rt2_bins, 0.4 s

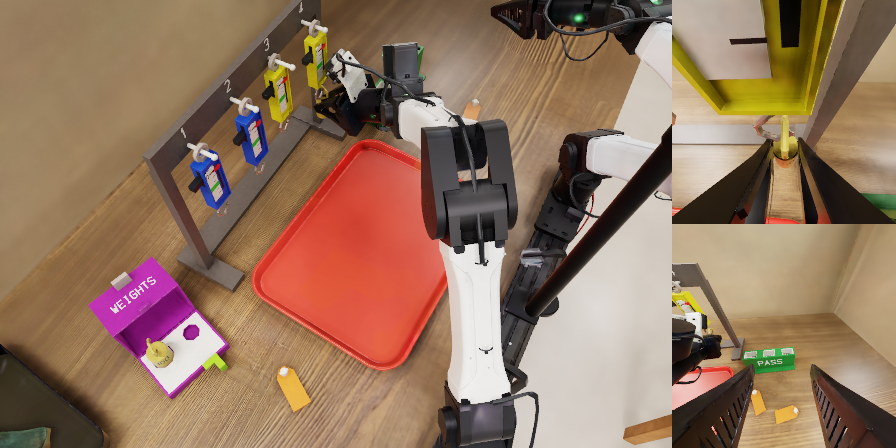R 244 -367 277, 93 -12 -34, -12 -99 1, 57. L 471 -146 117, 91 2 -42, 3 -100 0, 24. Camera 110 415 794, 26 -44 -86, -86 -51 0

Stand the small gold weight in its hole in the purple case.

0 128 128 128 128 128 128 98 131 114 129 128 128 128 198
